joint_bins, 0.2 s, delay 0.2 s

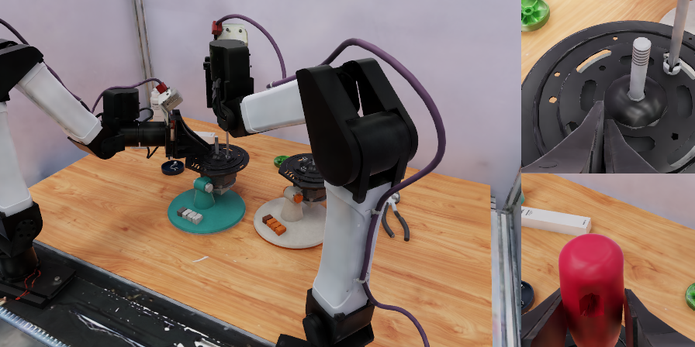R joints 50 90 63 26 24 1, 373 28 298, 90 43 -2, 43 -90 -1, 28. L joints -16 93 34 51 40 7, 370 92 149, 56 -82 -11, -83 -56 -2, 0. Camera -369 -308 585, 81 28 -52, 33 -94 1

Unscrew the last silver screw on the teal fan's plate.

113 130 130 127 85 127 0 128 128 128 128 128 128 0
